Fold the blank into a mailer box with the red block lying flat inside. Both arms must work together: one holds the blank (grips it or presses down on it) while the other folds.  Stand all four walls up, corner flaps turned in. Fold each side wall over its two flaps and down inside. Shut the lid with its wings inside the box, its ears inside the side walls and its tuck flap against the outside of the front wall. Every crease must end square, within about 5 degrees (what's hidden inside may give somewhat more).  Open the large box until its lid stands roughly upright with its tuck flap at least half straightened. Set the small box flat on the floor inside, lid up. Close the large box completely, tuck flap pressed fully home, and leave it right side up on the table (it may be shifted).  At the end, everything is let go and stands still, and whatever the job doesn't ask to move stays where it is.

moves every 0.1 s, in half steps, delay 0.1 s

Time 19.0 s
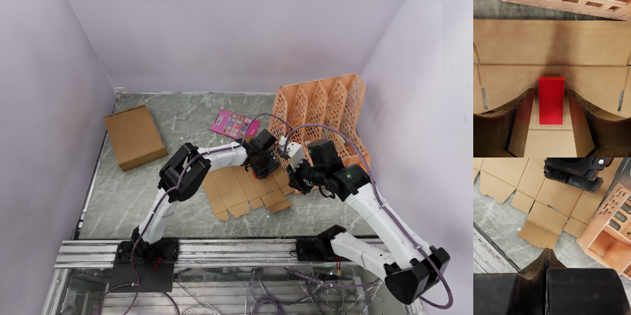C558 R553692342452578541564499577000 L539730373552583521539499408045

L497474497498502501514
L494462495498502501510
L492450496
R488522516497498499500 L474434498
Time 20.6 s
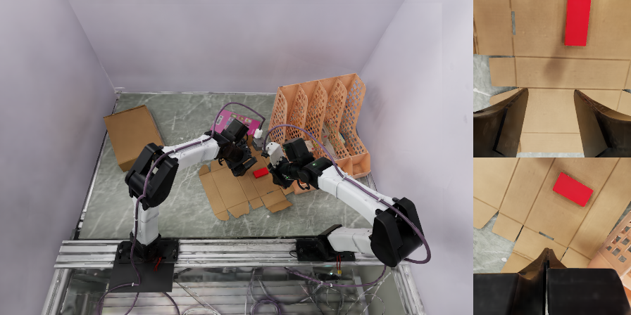C558 R543713355455582535563501578000 L512720371550585519541496409059

R484532524509504503500 L438460517516508478500
R487524519509504503500 L449462512516510478500
R489528518508504504500 L443464514516508478500
R489528518505504503500 L452464513516510478500
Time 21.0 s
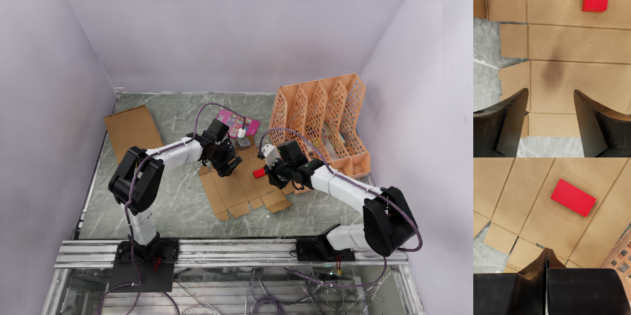C558 R541719357455582536563500578000 L501719371553582521542495410059

R490528516505504503500 L451468511515510481500
R492520513 L468466510514510483500
R493516511505502503500 L476466510514510485500
R493514511505502503500 L481468506514512485500
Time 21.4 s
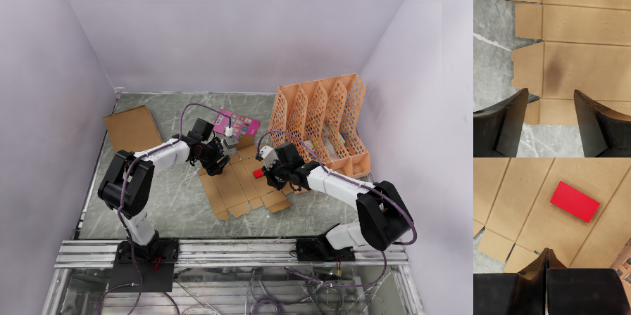C558 R540723358455582536563500578000 L492719373557579522543495410059

R495516510 L478472503514510485500
R496516508 L477472505512508486500
R496514508 L483470505513508488500
R496510508 L487468506513508488500
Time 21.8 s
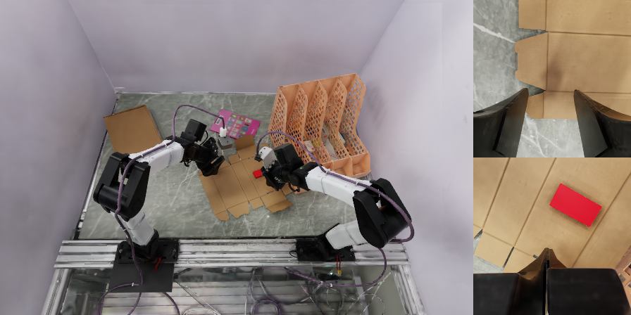C558 R539725358455581536563500578000 L489720372559578523542495409059

R495512506 L487470504513508488500
R497512505 L485472505511508488500
R499512504 L487472504511508488500
R500510506 L493470504512508490500
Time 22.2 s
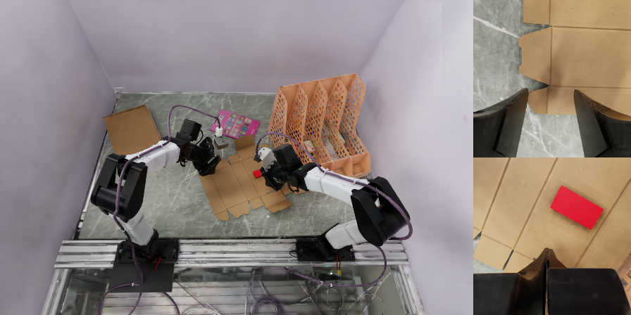C558 R539726358454581537562500578000 L486719373561576523541495409059

R500506506 L500472500510508491500
R500504506 L503472501510508491500
R501504504 L503472501510506491500
R501504504 L503472501510506493500
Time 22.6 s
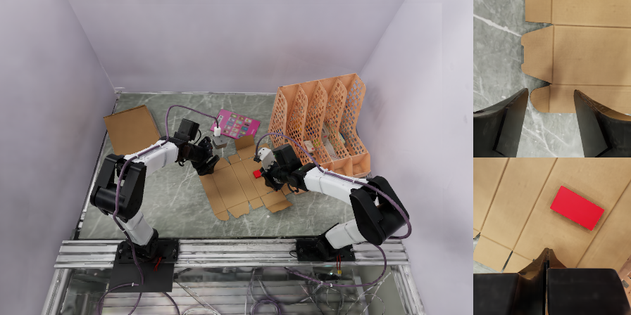C558 R538727359454581537563500578000 L485719373562575523540495409059

R501504504 L501476502508504493500
L503482503507504496500
L501494502
hold
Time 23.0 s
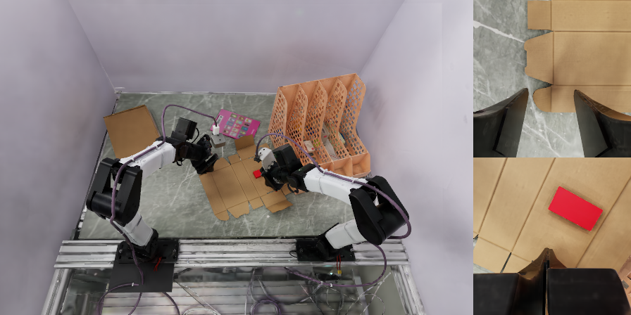C558 R539727359454580538563499577000 L485715374565572525538498408059

L500504500
L499506498
L500506500
L500506500
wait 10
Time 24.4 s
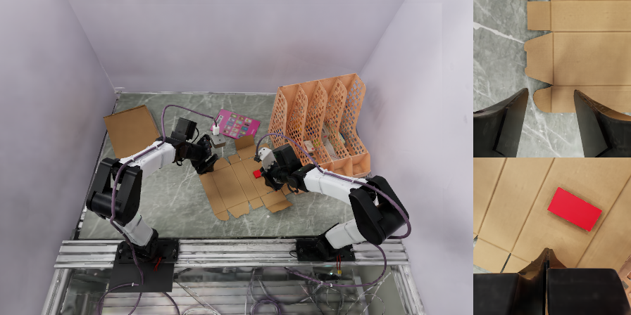C558 R539727359454580538564499577000 L485715374565572525537498407059

hold
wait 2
R505504496
R508506493
R506508494
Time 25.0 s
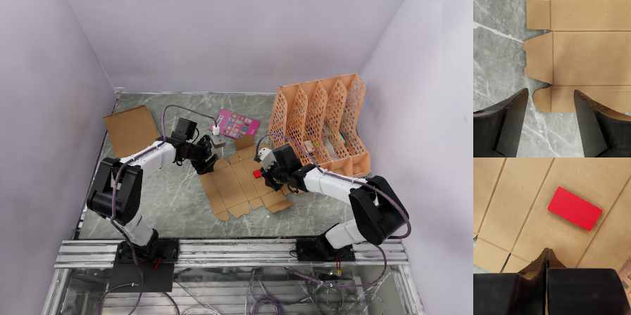C558 R539727359455580538564499577000 L485716373565572524537498407059

R502506499
R497502505
R496500508
R496502508
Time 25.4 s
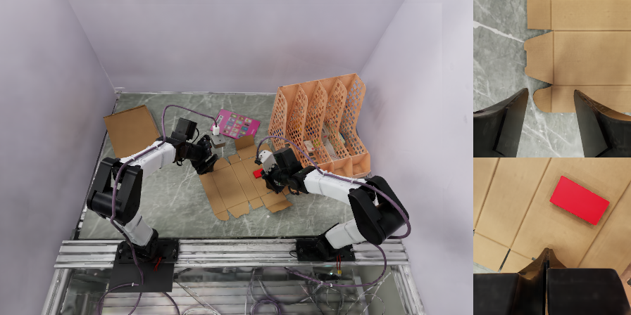C558 R540729357456582537564500577000 L485716374565572525538498407059

R496502508
R496502508
R494502508
R494502508
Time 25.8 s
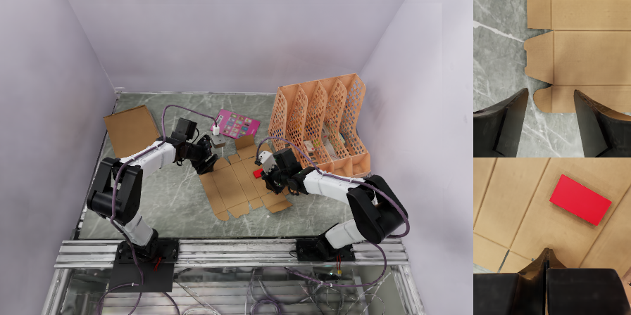C558 R540730357455582537564500577000 L485716374565572525538498407059

R496504508
R497504505
R499506503
R500500500
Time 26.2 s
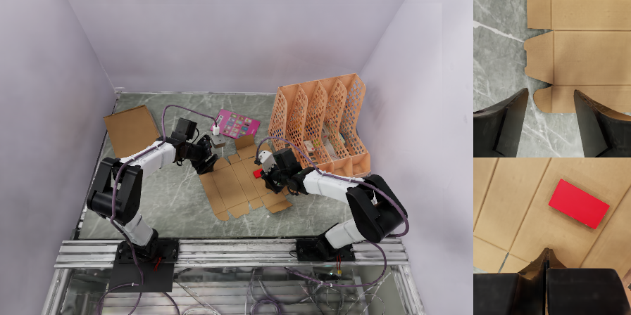C558 R539730358455581538564499577000 L485716374565572525538498407059

hold
hold
hold
L494518500500498500525
L489534499500498500525
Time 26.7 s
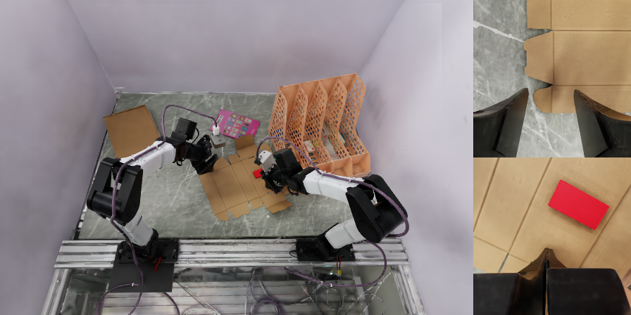C558 R539730358455580538564499577000 L485716374565572525538498407062

L486548496500498500517
L484548495
L487540500
L491528505
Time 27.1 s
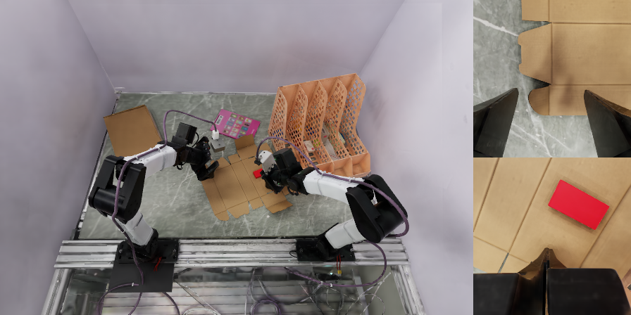C558 R539730358455580538564499577000 L484722372564573524538497408084

L493526504
L492520502
L492520501
L492520501
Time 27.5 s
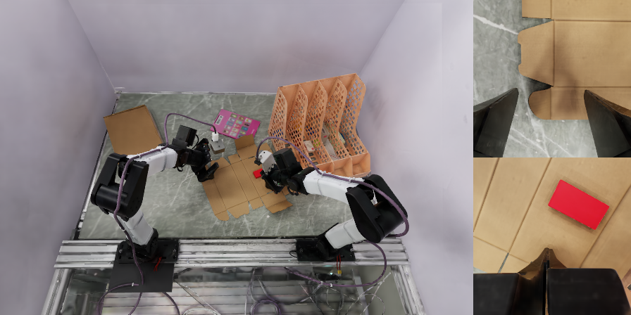C558 R539730358455580538564499577000 L484724373565572525538498408084

L491524499
L491528497
L491522497
L491514499
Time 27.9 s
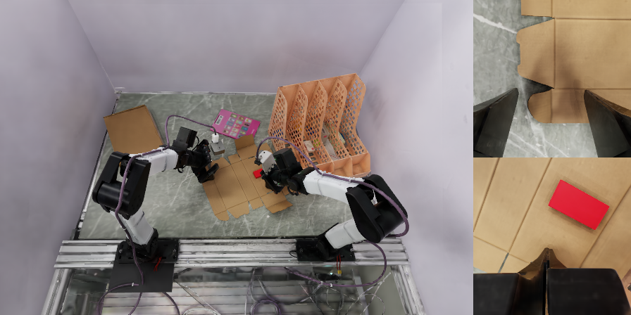C558 R539730358454580538563499577000 L484727373565572525538498408084

L491508499
L491506499
L491508497
L491508497
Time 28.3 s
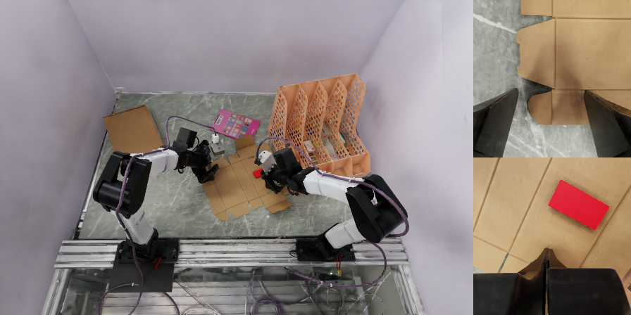C558 R539730358454580538563499577000 L484727373565572526539498408084

L492506496
L495504497
hold
hold
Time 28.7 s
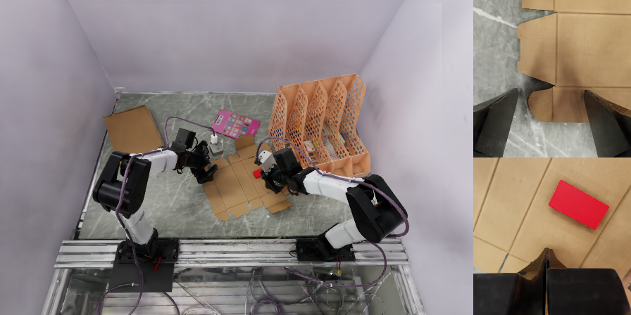C558 R539730358454580538563499577000 L483728373564572526539498408084

hold
L504496501499502498460
L506496500499502498460
L506492500499502498460
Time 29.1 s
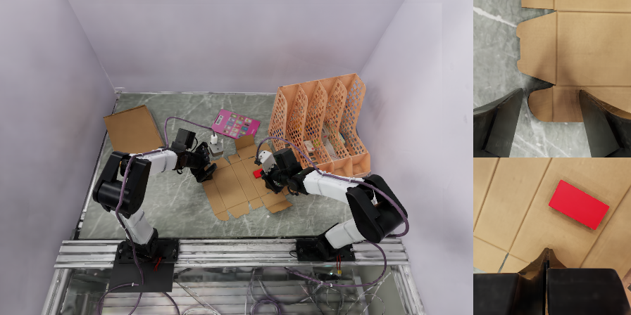C558 R539730358454580538563499577000 L483728373564572526539498408058

L506488500499502498460
L506482500499502498460
L504478501499502498477
L504476501
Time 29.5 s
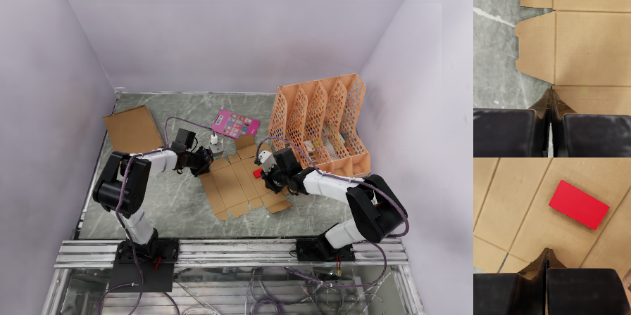C558 R539730358454580538563499577000 L483729373564572526539498408001

L504476501
L505476503
L505476503
L505476503
L505478503
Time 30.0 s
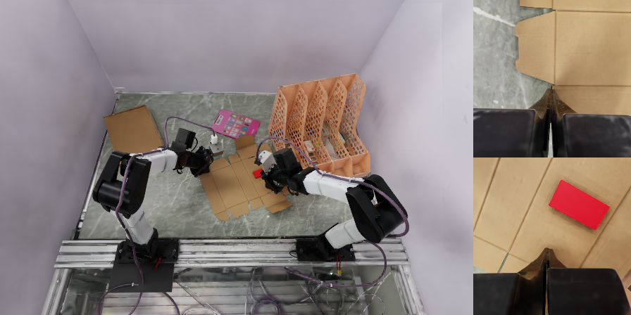C558 R539730358454580538563499578000 L483728373564573525539498408000

L505480503
L505482503
L505488503
L505494503
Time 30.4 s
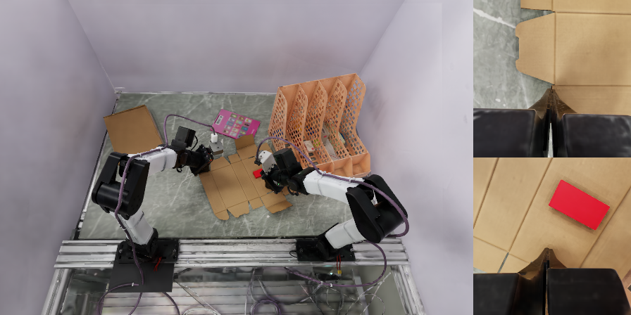C558 R539730358454580538563499578000 L483726373564573525539497408000

L505498503
L505498503
L505498503
L503498503
L503498503
L503498503
L503498503
L503498503
L503498503
L503498503
L503498503
L503498503
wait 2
R500470500500500500540
R500440500500500500540
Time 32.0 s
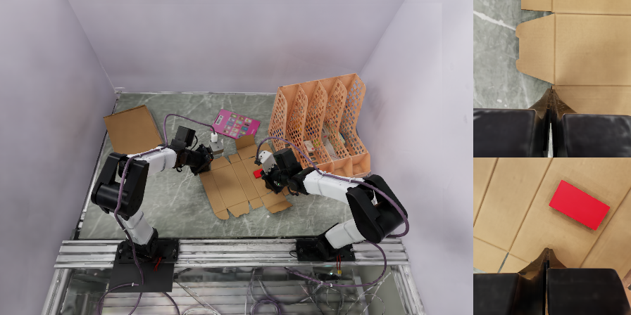C558 R539730358454580538563499578003 L483726373565572525538498408000

R499438503500502500540
R489412518508502504532 L495506497
R484398524510502505528 L492508496497496505500
R486414523508500506516 L492508496497496505500
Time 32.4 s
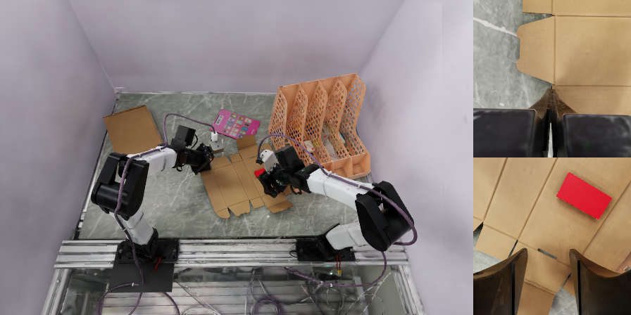C558 R541725355456583534563501577061 L484725374566570525537498407000

R473432521511492509500 L489510497497498505500
R463460516510484512500 L484512497
R451474511509474516500 L476512497497504505500
R440472515512468519500 L466512498497508505500
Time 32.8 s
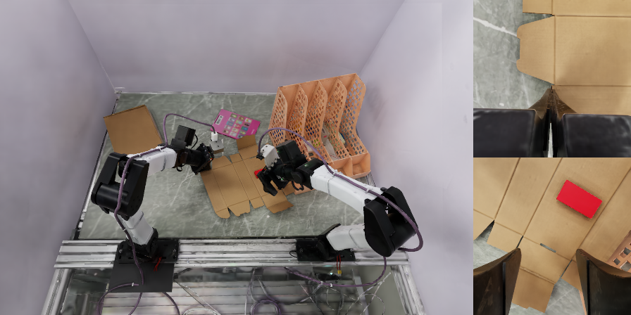C558 R540718355455583534562501579070 L484725374566570525537498407000

R432472517514464523500 L453512498497514503500
R427470521516464524500 L449512497495518504500
R422466525519462526500 L448514494494524502500
R418462526521462527500 L446518488492526502500
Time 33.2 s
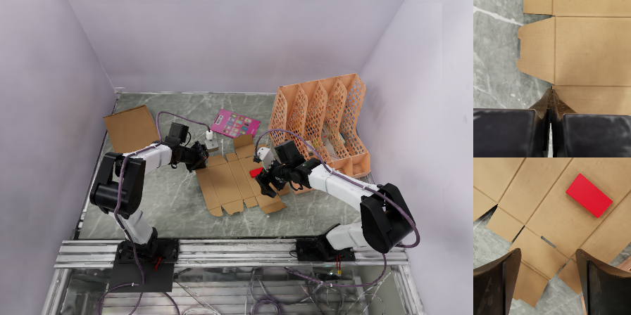C558 R536720353448581526551505586070 L479724376567570524533500406000

R416460527522462529500 L444520482490528503500
R416458527522462529500 L447520477490530503500
R417456528522460531500 L450518476490534501500
R416456527522460531500 L453518471489534499500
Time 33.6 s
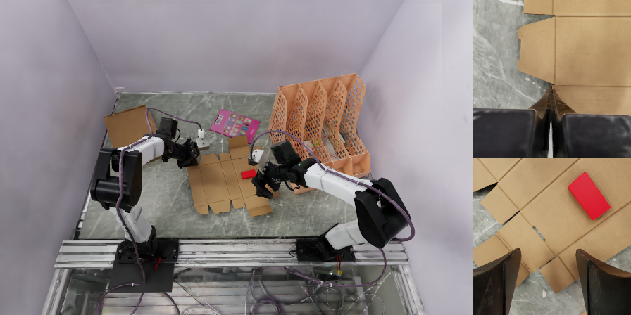C558 R530720352440578519538507592070 L470724379568571518524502403000

R416456527522460531500 L456516468487532500500
R415458523520460529500 L461516464487530498500
R417456522520462529500 L471514463487526498500
R423458522520466529500 L478514463486522496500
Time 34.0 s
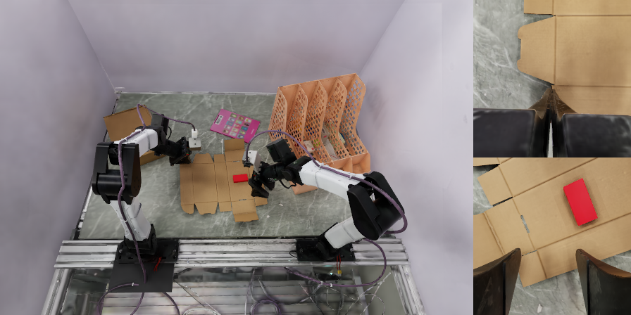C558 R524720352432573510524508597070 L463724380569572511511504401000

R431458520519470527500 L484514461484518497500
R441460521518476524500 L490514463484514497500
R442460523518478524500 L494512466484510497500
R442460523517478522500 L494512468484506497500
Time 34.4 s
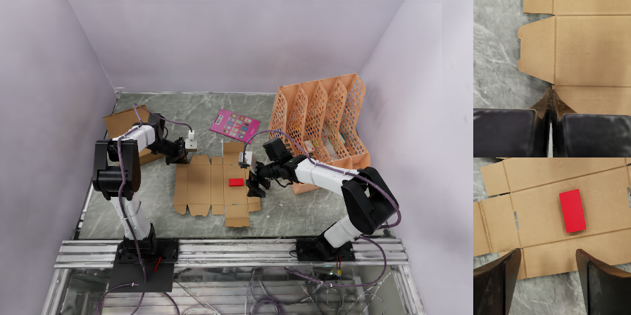C558 R520720352428569504513508599070 L461724380569572506503504400000

R441462521517476522500 L494512468484504497500
R440462521515476522500 L493512471486504496500
R447462519515480522500 L495512472486504496500
R454464519515484520500 L495512472486502496500
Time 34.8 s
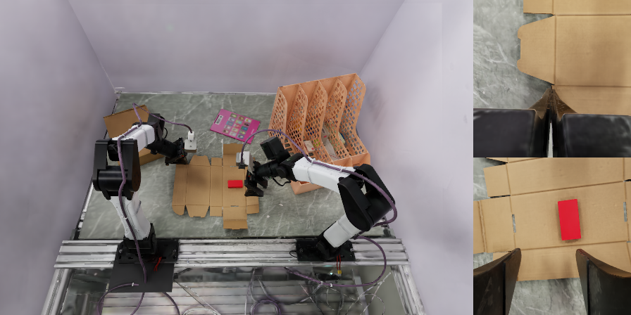C558 R517719352426567500506507600070 L460724379569572504501505400000

R460464519514488519500 L498512473484502497500
R460464521514490517500 L498512473484500495500
R462466520514490517500 L498510475486500496500
R462466520514490517500 L500506479489500497500
